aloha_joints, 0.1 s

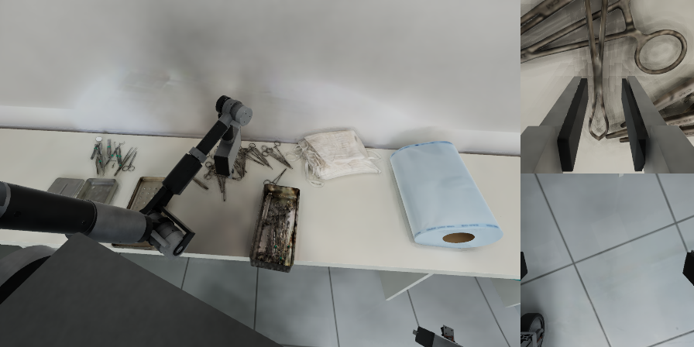R joints 91 -75 -88 -80 17 61 -6, 466 -430 -210, 34 1 -94, 0 -100 -1, 82. L joints -116 -96 102 -86 0 112 -117, 624 366 27, 0 1 -100, 97 24 0, 18. Torso joints 544. Base. Head 25 50. Camera 139 34 723, 58 26 -77, 43 -90 2
[-2.026, -1.667, 1.786, -1.495, 0.002, 1.961, -2.043, 0.22, 1.582, -1.311, -1.529, -1.391, 0.302, 1.072, -0.096, 1.00, 0.544, 0.000, 0.000, 0.000, 0.435, 0.870]

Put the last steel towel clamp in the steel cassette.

[-2.017, -1.649, 1.806, -1.484, -0.032, 1.936, -2.066, 0.20, 1.582, -1.311, -1.529, -1.391, 0.302, 1.072, -0.096, 1.00, 0.544, 0.000, 0.000, 0.000, 0.435, 0.870]
